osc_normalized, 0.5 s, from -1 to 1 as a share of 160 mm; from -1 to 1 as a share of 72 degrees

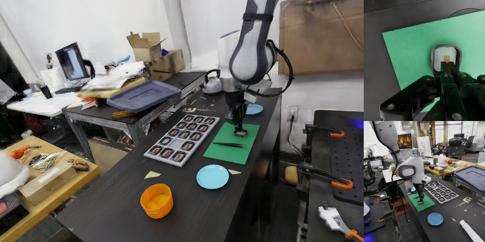R 433 -86 32, -1 0 -100, 20 98 0, 5. Camera 225 530 450, 54 -70 -47, -84 -50 -22

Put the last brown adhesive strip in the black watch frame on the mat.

[0.007, -0.005, -0.015, 0.000, -0.002, -0.008, 0.99]
